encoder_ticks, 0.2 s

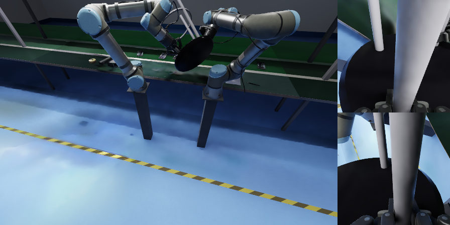R joints -58 -60 -124 -106 130 -31, 155 -176 1019, -54 43 -73, 60 -41 -68, 22. L joints 200 -66 -110 -228 268 88, 4 -42 1059, 31 -65 -69, 27 -64 72, 21. Camera -1021 -153 1481, 70 14 -70, 18 -98 -2
1385,1363,639,846,3531,1699,22,4327,1293,792,-549,5097,3047,21

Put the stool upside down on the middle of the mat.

1371,1345,634,871,3537,1677,5,4365,1295,784,-548,5113,3087,5
